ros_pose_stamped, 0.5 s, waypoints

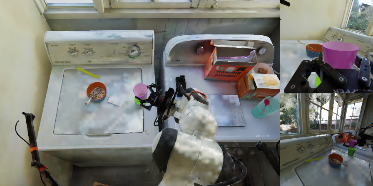R 568 168 157, 26 97 -2, 95 -25 17, 71. Camera 95 59 1090, 44 10 -89, 24 -97 1
pose: {position: {x: 0.5678, y: 0.1679, z: 0.1573}, orientation: {x: -0.529, y: -0.482, z: -0.587, w: 0.379}}
gripper: {position: 0.0715}

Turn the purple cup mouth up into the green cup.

pose: {position: {x: 0.5603, y: 0.1641, z: 0.1556}, orientation: {x: -0.558, y: -0.427, z: -0.562, w: 0.435}}
gripper: {position: 0.0306}
